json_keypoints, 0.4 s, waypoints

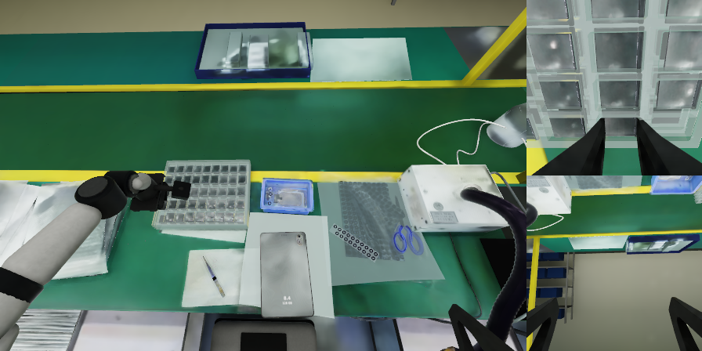R 279 -262 380, 79 -3 -61, 5 100 1, 89. L 531 286 46, 0 0 -100, -100 -2 0, 24. Camera 298 -26 652, 47 3 -88, 1 -100 -3
{"right": {"points": [184.3, -259.1, 453.5, 276.7, -317.1, 379.4, 281.8, -207.8, 381.0]}, "left": {"points": [531.2, 286.4, 166.2, 508.8, 286.1, 46.2, 553.3, 286.7, 46.2]}}

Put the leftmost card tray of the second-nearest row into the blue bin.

{"left": {"points": [531.7, 286.8, 172.4, 510.9, 286.0, 52.4, 552.1, 286.4, 52.3]}}
